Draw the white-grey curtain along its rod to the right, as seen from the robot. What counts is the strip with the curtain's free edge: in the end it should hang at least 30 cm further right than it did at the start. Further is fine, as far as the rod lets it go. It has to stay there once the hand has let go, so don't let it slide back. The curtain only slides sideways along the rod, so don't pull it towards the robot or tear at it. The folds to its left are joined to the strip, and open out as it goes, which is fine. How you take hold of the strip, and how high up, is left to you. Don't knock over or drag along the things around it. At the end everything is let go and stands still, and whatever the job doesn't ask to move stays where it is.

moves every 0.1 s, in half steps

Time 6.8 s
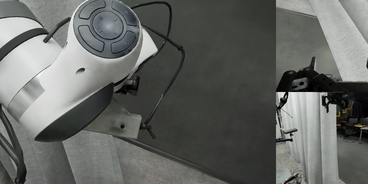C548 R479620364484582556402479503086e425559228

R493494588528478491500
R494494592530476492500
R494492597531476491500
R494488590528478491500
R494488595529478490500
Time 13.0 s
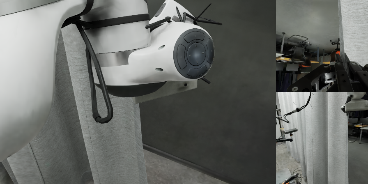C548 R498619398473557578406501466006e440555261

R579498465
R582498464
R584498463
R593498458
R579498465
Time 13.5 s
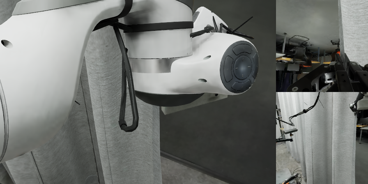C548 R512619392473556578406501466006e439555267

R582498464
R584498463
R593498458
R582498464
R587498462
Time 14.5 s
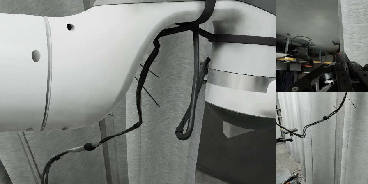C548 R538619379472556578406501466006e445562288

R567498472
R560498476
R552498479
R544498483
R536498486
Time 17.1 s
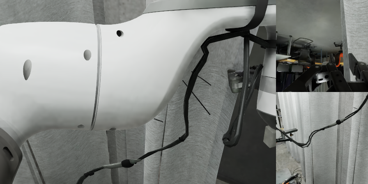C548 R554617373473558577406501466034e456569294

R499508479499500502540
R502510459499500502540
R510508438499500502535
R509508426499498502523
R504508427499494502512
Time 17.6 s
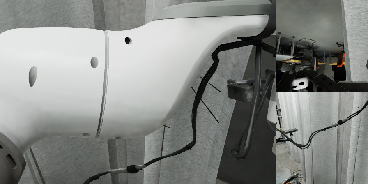C548 R558618367475557578405500470086e457569293

R496508434500492500500
R489508453498492499500
R486510460498490499500
R483510465496490498500
R483510465497490496500
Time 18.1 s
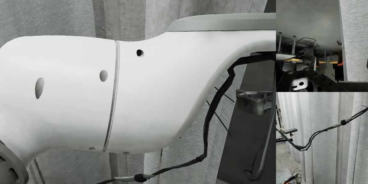C548 R560617360475556579404499470086e459569291

R484510464497490496500
R484512464496490498500
R482512463496490498500
R485512462496490498500
R482512467496490498500
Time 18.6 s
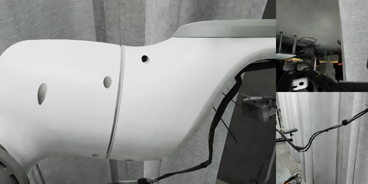C548 R562617357475556579404499471086e460569290

R482512473495490497500
R479514479495490497500
R477514483495488497500
R477516483495488497500
R477516483495488497500
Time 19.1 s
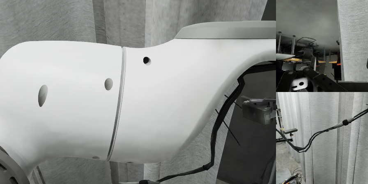C548 R561617356474556579405499469086e460569290

R483514485496492498500
R487508489
R492504494
R493502497
R495500497
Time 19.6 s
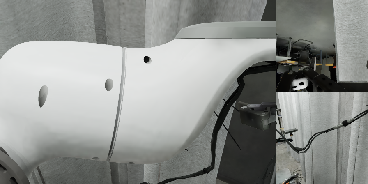C548 R560619354472558576406499466086e460569290

R496498498
R496498500
R496496500
R496496500
R496494500
R497494501
R497494501
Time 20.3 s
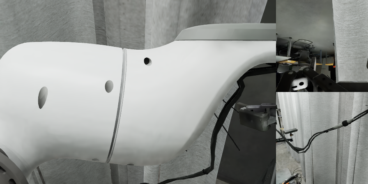C548 R559619354472558577406499466086e460569289

R497496501
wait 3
R502502501
R504502502
R504502502
R504502502
R504502502
R504502502
hold
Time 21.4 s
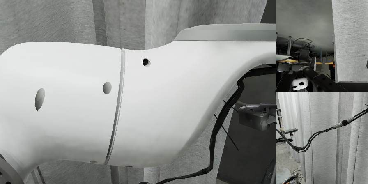C548 R559618354472557577406499466086e460569289

hold
hold
hold
hold
hold
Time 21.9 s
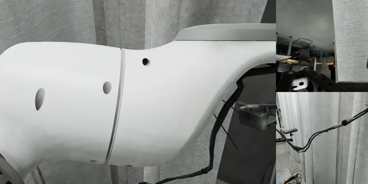C548 R559619354472557577406499466086e460569289

hold
hold
hold
hold
hold
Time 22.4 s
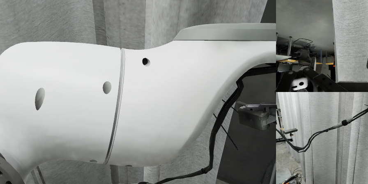C548 R559619354472557577406499466086e460569289

done
